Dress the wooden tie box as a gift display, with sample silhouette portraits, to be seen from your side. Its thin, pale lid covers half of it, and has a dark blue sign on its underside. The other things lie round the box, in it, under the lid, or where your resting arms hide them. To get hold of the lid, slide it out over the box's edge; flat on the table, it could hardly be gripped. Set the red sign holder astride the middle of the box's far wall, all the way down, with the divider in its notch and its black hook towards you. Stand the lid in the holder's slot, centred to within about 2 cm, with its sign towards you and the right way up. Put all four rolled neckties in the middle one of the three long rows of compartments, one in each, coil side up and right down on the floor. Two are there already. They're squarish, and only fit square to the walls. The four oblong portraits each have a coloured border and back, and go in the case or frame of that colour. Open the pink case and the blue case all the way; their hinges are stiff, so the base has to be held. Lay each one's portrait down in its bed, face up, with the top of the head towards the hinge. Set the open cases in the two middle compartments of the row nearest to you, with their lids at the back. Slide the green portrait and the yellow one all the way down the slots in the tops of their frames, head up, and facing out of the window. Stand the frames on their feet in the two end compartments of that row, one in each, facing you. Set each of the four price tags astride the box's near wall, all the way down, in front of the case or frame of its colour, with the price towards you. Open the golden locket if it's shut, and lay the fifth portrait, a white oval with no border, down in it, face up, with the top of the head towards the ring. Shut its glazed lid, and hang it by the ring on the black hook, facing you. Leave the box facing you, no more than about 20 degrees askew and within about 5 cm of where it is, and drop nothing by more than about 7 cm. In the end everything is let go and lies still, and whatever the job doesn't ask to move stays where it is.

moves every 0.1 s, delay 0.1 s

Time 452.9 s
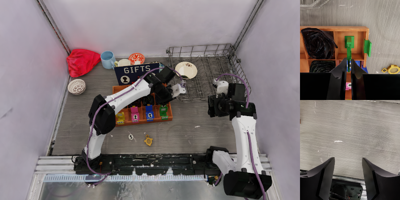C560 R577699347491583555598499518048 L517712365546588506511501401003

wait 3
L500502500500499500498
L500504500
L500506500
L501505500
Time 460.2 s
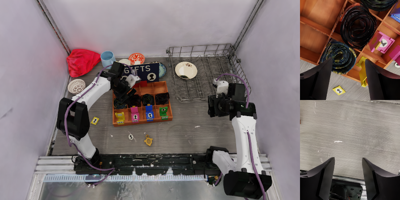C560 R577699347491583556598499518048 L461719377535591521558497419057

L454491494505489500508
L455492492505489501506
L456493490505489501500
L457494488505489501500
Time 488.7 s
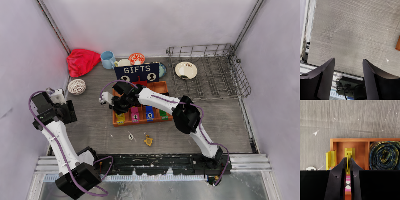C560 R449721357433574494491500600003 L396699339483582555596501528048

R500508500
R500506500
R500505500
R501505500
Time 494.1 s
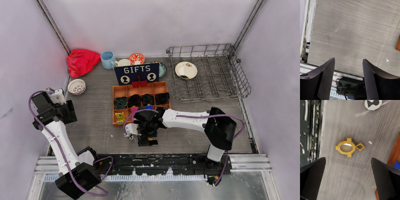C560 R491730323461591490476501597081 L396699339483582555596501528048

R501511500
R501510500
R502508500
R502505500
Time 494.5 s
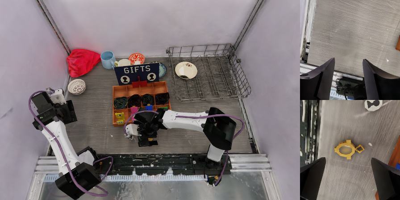C560 R491732324460591490476500597081 L396699339483582555596501528048

R502504500
R503504499
R503504499
R503504499
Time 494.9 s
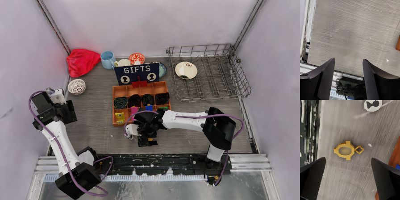C560 R491732324460591490476500597081 L396699339483582555596501528048

R502502500
hold
hold
hold
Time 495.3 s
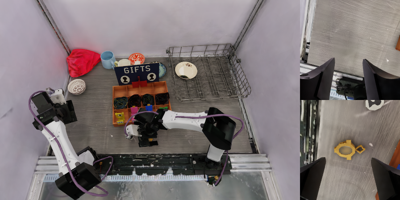C560 R491733324460591490475500597081 L396699339483582555596501528048

R499509500
R498516499501500499500
R497519499
R497518499
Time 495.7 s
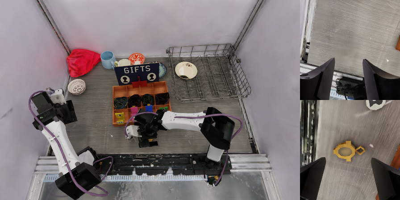C560 R492736323462592490475500597081 L396699339483582555596501528048

R496513501
R495510502
R496509502
R496506502
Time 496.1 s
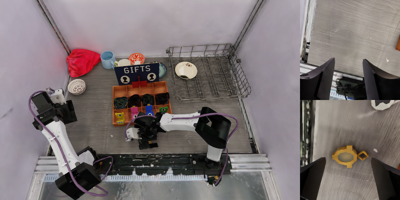C560 R492740323462592490474500597081 L396699339483582555596501528048

R497506501
R497506501
R498508501
R499506500
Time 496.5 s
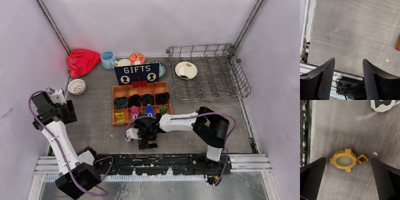C560 R491743323462592491474499597081 L396699339483582555596501528048

R499503500
hold
hold
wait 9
R499501500500500501460
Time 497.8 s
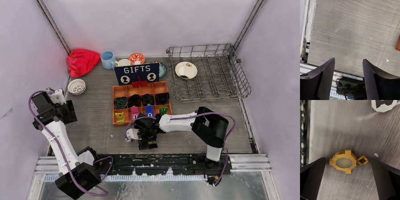C560 R491744323462592491474499597081 L396699339483582555596501528048

R499501500500500501460
R500501501500500500460
R501501500500500499460
R501501500500500499460
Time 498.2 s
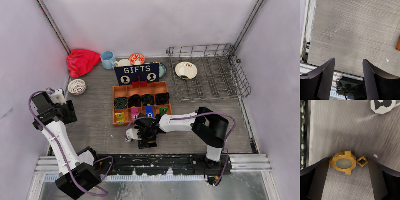C560 R490744323461592491475499597068 L396699339483582555596501528048

R501501500500500499460
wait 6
R505489502500503499490
R510477504500505499490
R523474509499513499490
R537471513499520499490
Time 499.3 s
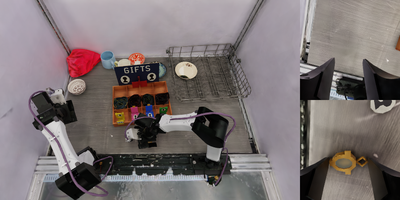C560 R491744323462592491476499597068 L396699339483582555596501528048

R544471515500526501490
R547473514500529501490
R545479511500530501490
R544483509500530501490
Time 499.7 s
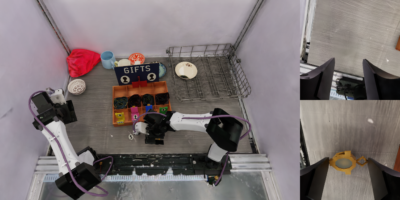C560 R504739327462593500497499600068 L396699339483582555596501528048

R545486507500531502490
R544487506500531502490
R541489505500530503490
R536492504501528503490
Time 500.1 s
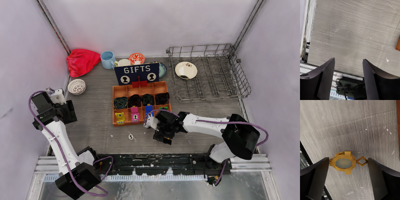C560 R516738328464593509522499598068 L396699339483582555596501528048

R528494502501523503490
R518500502501516503490
R509503503501511503490
R505505504501508503490
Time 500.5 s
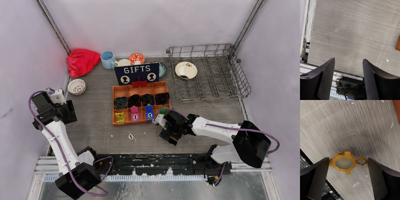C560 R526738328467593517542499591068 L396699339483582555596501528048

R501504506502506504490
R498500507503505504490
R496497508503504504490
R496494507502504504490
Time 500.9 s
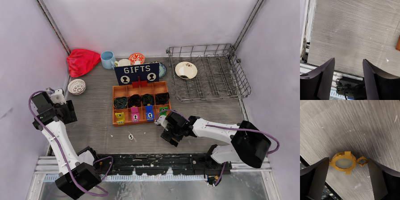C560 R528742328468593518546499589068 L396699339483582555596501528048

R496494507502503504490
R497494505502503503490
R497497505502503503490
R498500504501502503490
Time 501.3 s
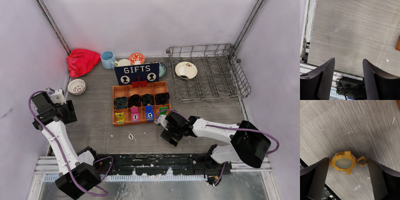C560 R528742328467593519548499588068 L396699339483582555596501528048

R499501503
R499503503
R498505502
R498504502
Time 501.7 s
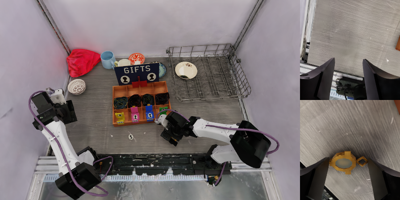C560 R528743329467592520549499587068 L396699339483582555596501528048

R498503501
R498500501
hold
hold
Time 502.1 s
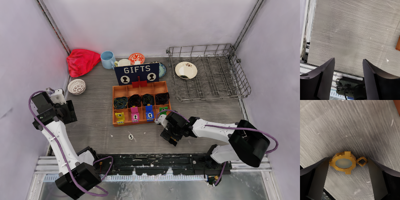C560 R528744329466592521549499587069 L396699339483582555596501528048

hold
R500500500500500500514
R500500500500500500512
R500500500500500500511
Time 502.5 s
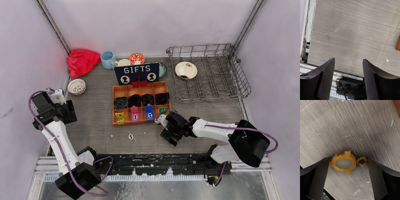C560 R527744330466592521549499587074 L396699339483582555596501528048

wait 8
R500496499 L509495511498504497500
R500491500 L518490523496507495500
R499490500 L517489523496507495500
R501483500 L521486527497507495500
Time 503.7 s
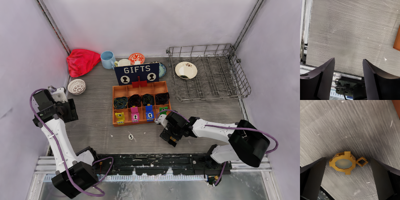C560 R527744330466592521549499587080 L399699342488584554597499523048

R502475501 L524487525496506494500
R502467502501501501500 L529482529496507494500
R506464513502506503500 L535484532495508494513
R513467521502511503500 L535488529493506495513
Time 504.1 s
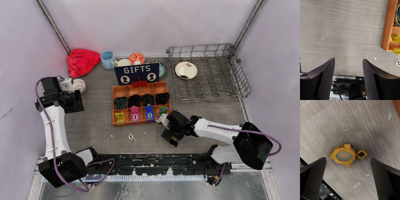C560 R529739329467592520550499586080 L406696352498586550599494513049

R519471527502514503500 L537490525492506495509
R521473526502515502500 L538491523492505496505
R520473525502514503500 L539493521493505496500
R520472525503513504500 L541494519493505497500
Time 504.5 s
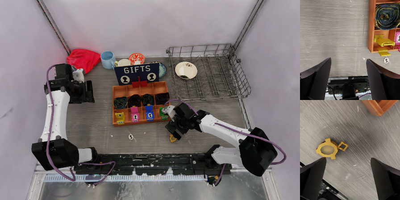C560 R535734336470592526563499578080 L416694361506589544599491505061

R523471524503514504500 L542496516493505497500
R524471523504513504500 L543496516493505498500
R524471522504513503500 L543498514493505498500
R525471520505512503500 L544499511492505499507
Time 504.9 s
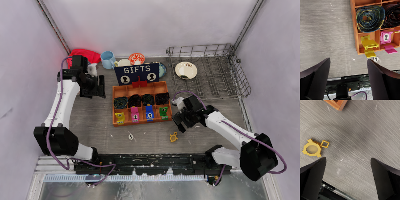C560 R545729343474591533578499563080 L431694368513592537599488496064

R527471518505512503500 L545500508493505500507
R528471516505512503500 L545501506493504500506
R529470514505513503500 L545502503493504501505
R529470513505512502500 L544502502493504501500
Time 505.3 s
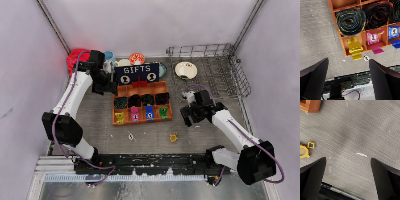C560 R555724348479589539588500548080 L446695372517594529598486489072

R530471511505512502500 L545503500493504501500
R530471508505512502500 L545505497493504502500
R531471506505512501500 L544505494494504502500
R531470504506512501500 L544506492494504503500
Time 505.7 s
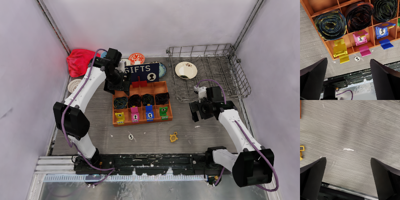C560 R566719351485588544595500532080 L461698373518596522597486483075

R531470502506513501500 L543506490494504503505
R531470500506513501500 L543507489494504503505
R531471498506513500500 L542508487494504504500
R530471496506512500500 L541509484495503504500
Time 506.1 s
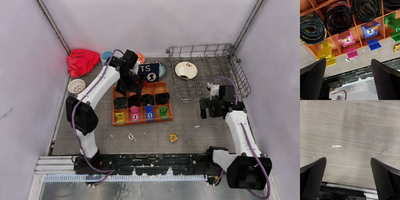C560 R577713351493587549599500514080 L475701372518597516596486477080

R529471494505512500500 L540510482495503504500
R529471492505512500500 L539510481495504504500
R528471490506512499500 L538510480495504505500
R527472488506512499500 L538511479496504505500
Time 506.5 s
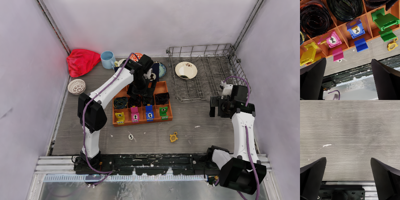C560 R587708348502586552600500496080 L489705367516598511595487471080

R526472487506512498500 L537511476496503506500
R522473488505510498500 L535512473496503506500
R518475489505509498500 L534512472497503506500
R515477489504507498500 L531513471497503506500
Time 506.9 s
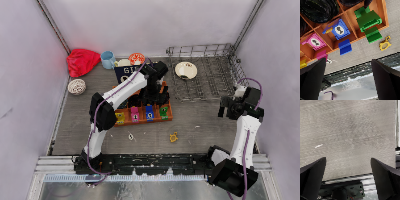C560 R596704344511584553598499480080 L502710361514599507593489466080

R509480493504504498500 L530513469497503506500
R504483497504501498500 L529513469497504506500
R499485501504498499500 L528514468497504506500
R498486502503497499500 L526514466498504507500
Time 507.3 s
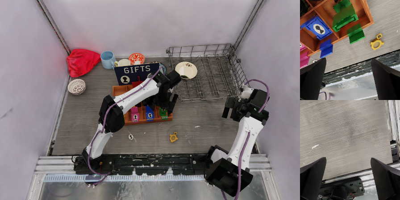C560 R600702341516584552596499472080 L513715352511599504592491461080

R499486503503497498500 L524515465498503507500
R499486503504497498500 L523514464498503507500
R500489503503498498500 L521515463499503507500
R499494501 L519514464499503507500
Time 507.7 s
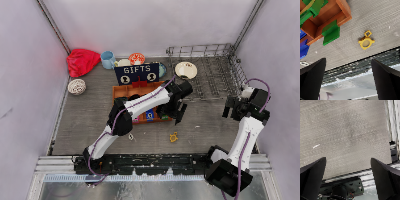C560 R600699341515583554596499474080 L522720342507600501589494456080

R499497501 L514512468499502507500
L510511473500502506500
L506511479500501505500
L503510482500501505500
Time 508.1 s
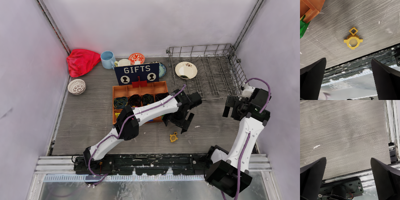C560 R600698341516582555597499474080 L529725333504600500588496452080

L501509485500500505500
L500512489501500505500
L499512493501500504500
L498511496501500503500
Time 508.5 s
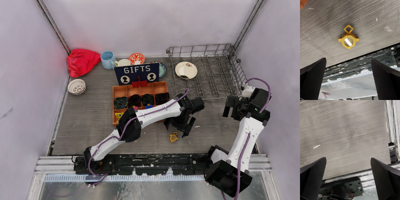C560 R600698341516582555597499474080 L530728329502600500587498451080

L497513497501500503500
L496514496500500504500
L497513496501500503500
L497510496
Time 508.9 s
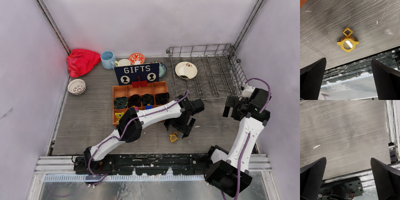C560 R600698341516582555597499474080 L531730329502600500587498451080

L496509496501500503500
L496504495501500503500
L497501496
L497501496
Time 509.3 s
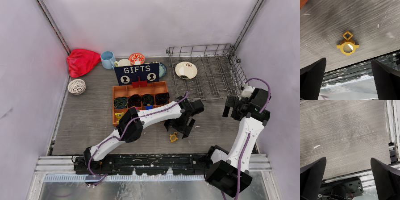C560 R599698341515582555597499475080 L531733329502600500587498451080

L496501495500501503500
L496500495500501503500
L495500496
L496500498
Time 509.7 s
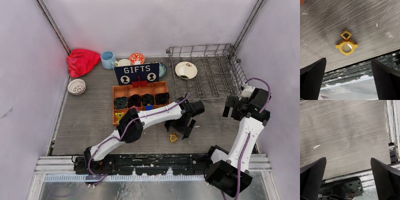C560 R599698341515582555597499475080 L531733328502600501587499451080

L496500500
L497500500
hold
hold
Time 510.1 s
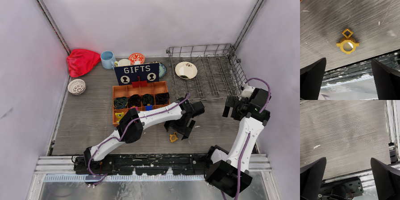C560 R599698341515582555597499475080 L530733328500600501587500451080

hold
hold
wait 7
L501508502500499499484
L501515504500498499484
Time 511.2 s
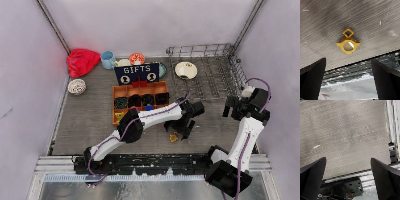C560 R600698341515582555597499475080 L530733328499600500587501451080

L500519504500498499488
L499521503
L500519503
L502516503
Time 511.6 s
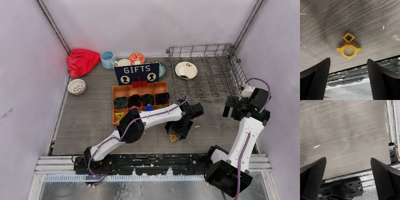C560 R600698341515582555597499475080 L529737328499600500587501451064

L502514503
L501512503
L499513502
L498514502
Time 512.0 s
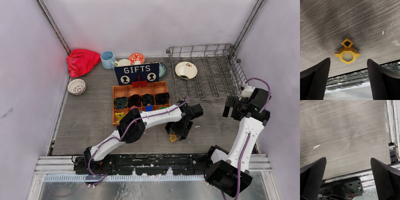C560 R600698341515582555597499475080 L530739328500600501587500451064

L498515502
L498512502
L498510502
L498508502
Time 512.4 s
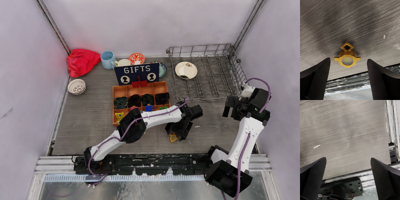C560 R600698341515582555597499475080 L530742328500600501587500451064

L498506501
L497506501
L497506501
L498503501
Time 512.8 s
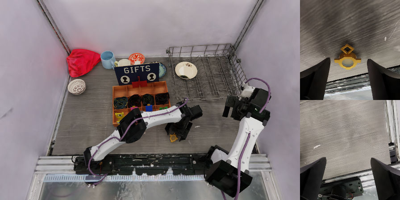C560 R600698341515582555597499475080 L530743328500600501587500451064

hold
hold
hold
hold
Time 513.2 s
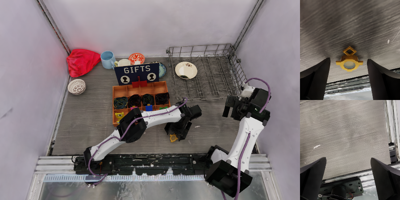C560 R600698341515582555597499475080 L530744329500600501588500452064

hold
L500499499499500500460
L500499499499500500460
L500499499500500500460
L500500500500500500460
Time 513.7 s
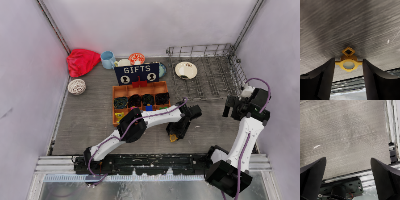C560 R600698341515582555597499475080 L530744329500600501588500452047

L500500500500500500460
L500500500500500500460
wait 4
L501493498503500499490
L501486497506501497490
L501480497513501493490
